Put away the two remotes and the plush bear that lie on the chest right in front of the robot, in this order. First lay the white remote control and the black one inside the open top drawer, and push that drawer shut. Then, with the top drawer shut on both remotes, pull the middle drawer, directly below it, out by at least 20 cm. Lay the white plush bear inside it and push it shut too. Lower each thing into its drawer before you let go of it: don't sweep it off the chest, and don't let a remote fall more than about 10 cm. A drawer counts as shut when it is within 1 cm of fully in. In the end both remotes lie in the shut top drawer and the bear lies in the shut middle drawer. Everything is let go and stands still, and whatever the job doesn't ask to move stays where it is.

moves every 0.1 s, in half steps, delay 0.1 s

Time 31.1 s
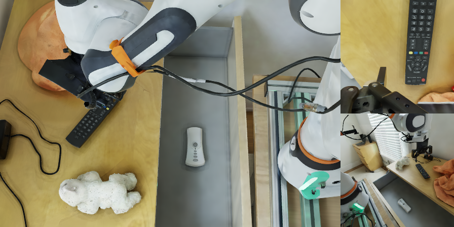C562 R461729388498600501416497554086e558599360

R469502501497506494500
R470502503496504496500
R471502504496504496500
R477502505496504496500
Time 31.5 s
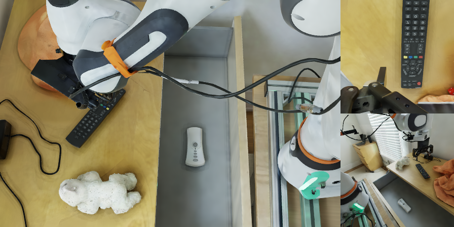C562 R457728388498600501417498555086e555600360

R483502505496504496500
R487502504496502496500
R491502502496502496500
R493502504496502496500
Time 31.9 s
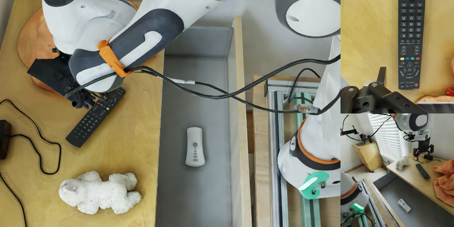C562 R456729388498600501417498556086e554601361

R493500504
R496502504
R498502504
R501502504
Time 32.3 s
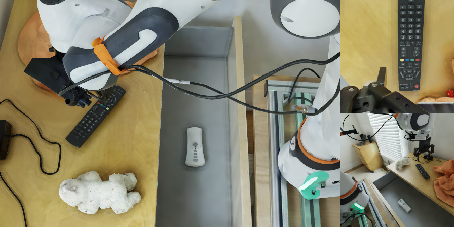C562 R455729388500600500418500557086e553601361

R501500504
R503498503
R503498503
hold
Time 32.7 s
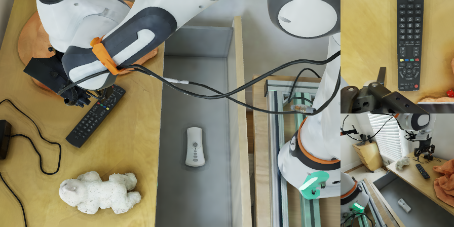C562 R455729388500600500418500557086e552602361

hold
hold
hold
hold
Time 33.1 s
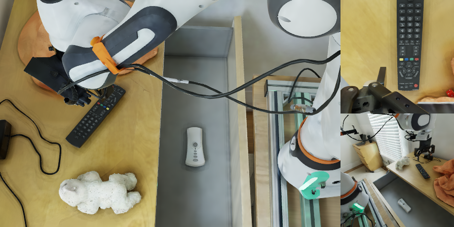C562 R455729389500600499418501557086e552602361

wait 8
R502518496
R500538494
R499566490
R491592490501498501500
R488590492
R486592494
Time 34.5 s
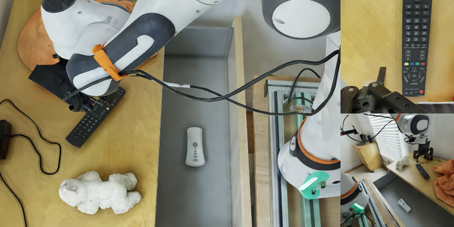C562 R456736387501600499417502556086e550603362

R483586496
R485564498
R485560498
R485554498
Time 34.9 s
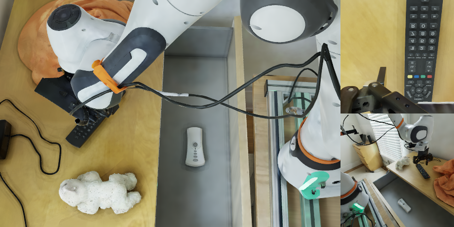C562 R456746386502600499417502556086e544607363

R483552499
R483542499
R483538499
R483536499
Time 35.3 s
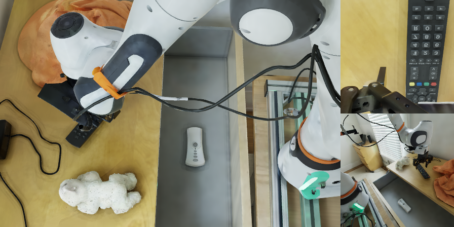C562 R457752386502600499417502556086e541609364

R482534498
R482534498
R480534499
R480534499
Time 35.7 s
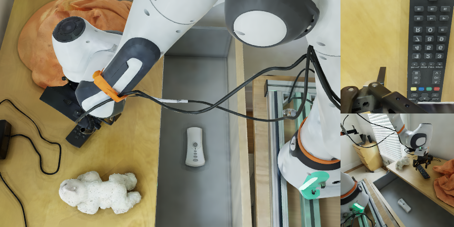C562 R457754386502600499417502556086e540611364

R480532499
R482526501
R482522501
R482516501
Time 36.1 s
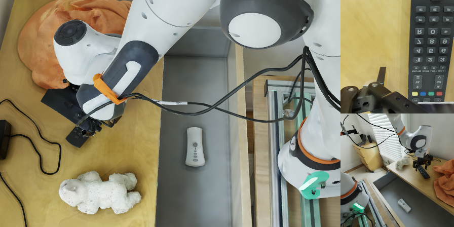C562 R457757386502600498418502556086e538612365

R482514501
R482514501
R482514501
R484514501
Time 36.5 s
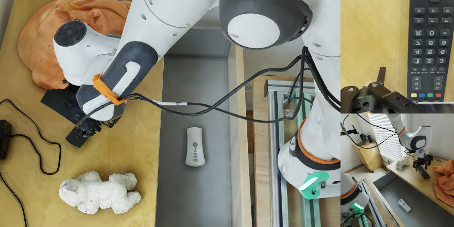C562 R456757386501600499417502556086e538612365

R489510502
R494506503
R498502504
hold
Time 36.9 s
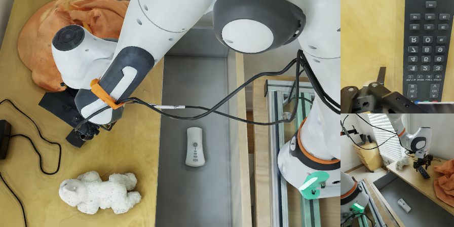C562 R454759386500600500417500556086e536614364

R501496501
R501496499
R503496497
R503498497
R503498497
R503498497
R503498497
R503498497
R504498499
R504498499
R504498499
R504498499
R504498499
R504498499
R503496500
R501496499
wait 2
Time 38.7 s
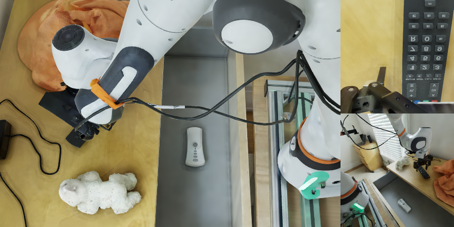C562 R454759386500600500417500556086e536614364

R500498500500500500460
R500500500500500500460
R500500500500500500460
R500502500500500500460
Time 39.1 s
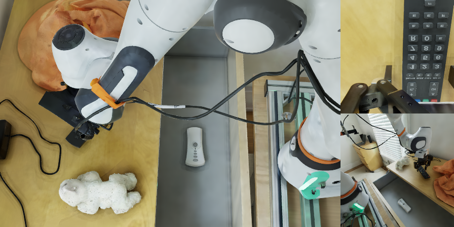C562 R454759386500600500417500556067e536613364

R500502500500500500460
R500500500500500500460
R500500500500500500460
R500500500500500500460
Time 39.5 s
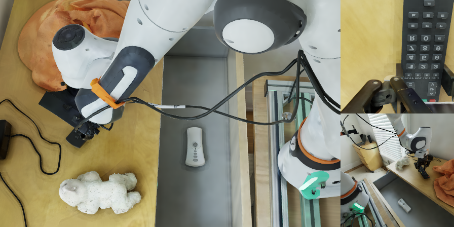C562 R454759386500600500417500556049e536613364

R500500500500500500460
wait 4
R500474500
R500446500
R501400501
R506364500
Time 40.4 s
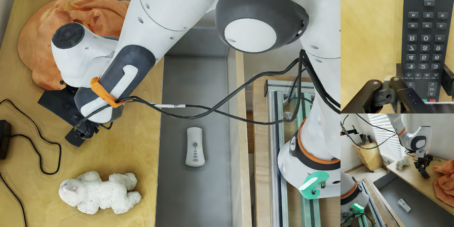C562 R454756386500600500417500556049e538612364

R529348514500496497490
R554350529500494497490
R579392545500488497490
R592434554501484499490
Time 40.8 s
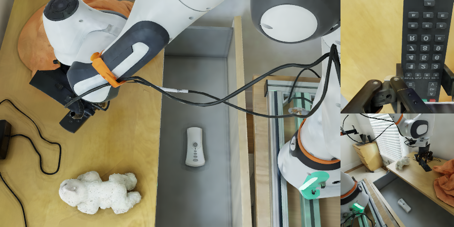C562 R456736388500600500417500555049e549604362

R598468557500480497490
R576488545500484497490
R571492546500484500490
R570492547501484501490
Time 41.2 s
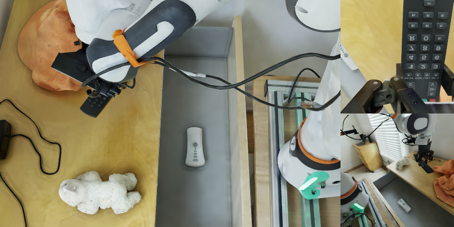C562 R468731395501600499413501549049e559598361

R575492556501482501490
R559492547503486503490
R560490551503484503490
R564490553503484503490
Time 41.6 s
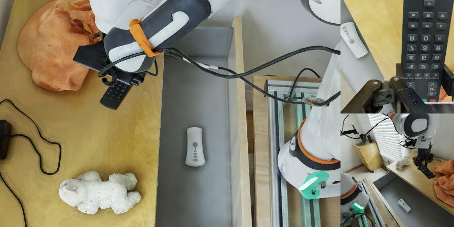C562 R478731401502600498410502544049e564596362

R574490560503482503490
R558490552504484504490
R560490554504484504490
R564490555506482503490
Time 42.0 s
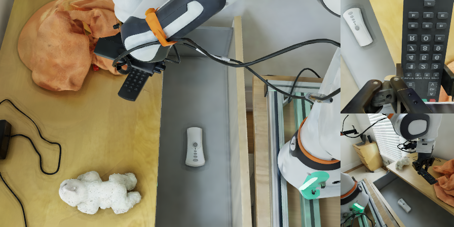C562 R488731407502600498408502538049e569595362

R575492562504480502490
R560490554504484502490
R562490557506484503490
R565490560506482503490
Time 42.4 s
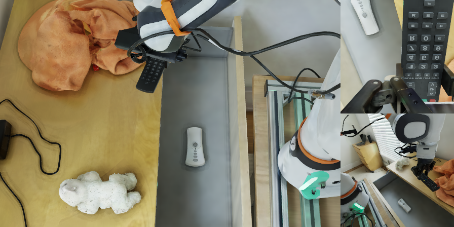C562 R498731413501600497405502532049e574594362

R575492564507480502490
R561492555507484502490
R561500555507482502490
R562508557507480502490
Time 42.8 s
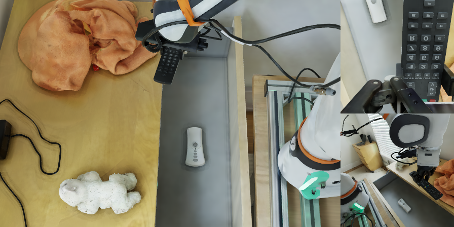C562 R507731420501600497403501526049e578593362

R572518564506476500490
R557514557506480500490
R550530555506484500490
R541548552506484497490
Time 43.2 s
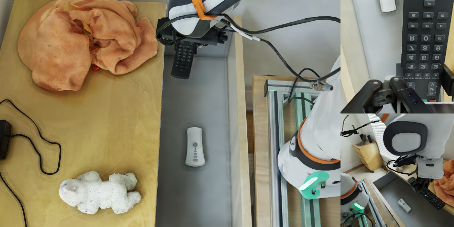C562 R516734425500600497402501518049e580593364

R544568552506484497490
R533560545504488496490
R522572542504490496490
R512580537503492497490
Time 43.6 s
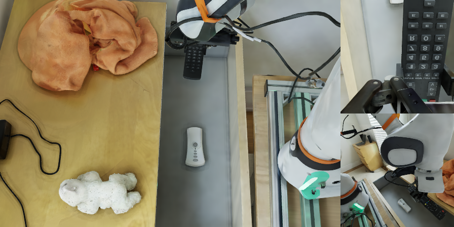C562 R523741429501600498401501513049e576594367

R508594536503492497490
R506578533502492496490
R503584533503492494490
R498588537504490496490
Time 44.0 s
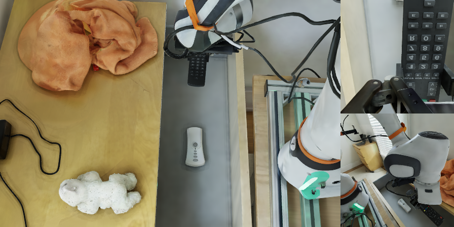C562 R525752430502600498401502510049e567598372

R497598538503490497490
R497582535503492497490
R497588535502492496490
R494594535503492497490
